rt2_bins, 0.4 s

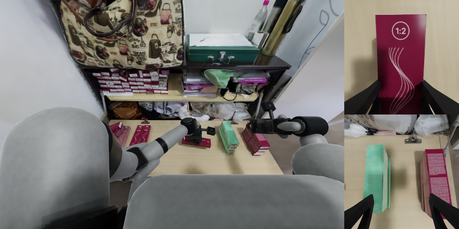R 449 -363 236, 63 -1 -78, -1 -100 0, 69. L 462 -95 74, -8 -31 -95, -98 18 3, 42. Base. Camera 65 61 718, 70 0 -72, 0 -100 0

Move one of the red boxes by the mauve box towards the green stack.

0 129 130 132 129 124 130 56 131 115 127 129 128 130 152 128 128 128
